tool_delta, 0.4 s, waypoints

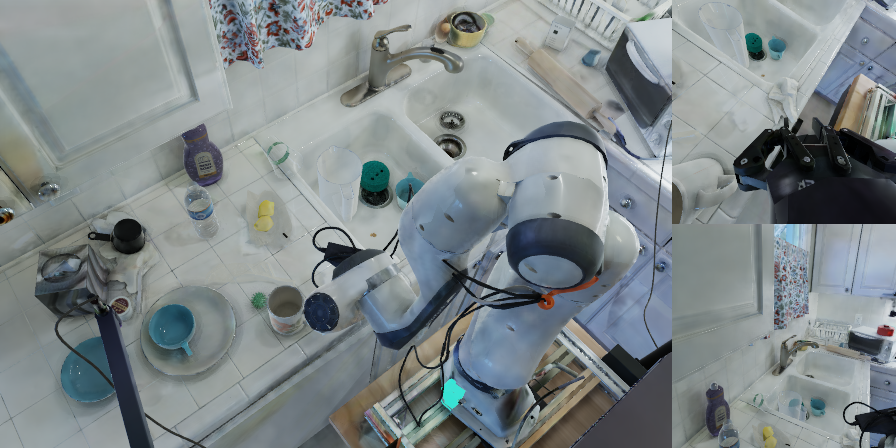R 94 1167 555, 33 80 50, 93 -17 -34, 46. Camera 1461, 0 85 53, 100 0 0

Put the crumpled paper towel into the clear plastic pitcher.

R490493564498500503501
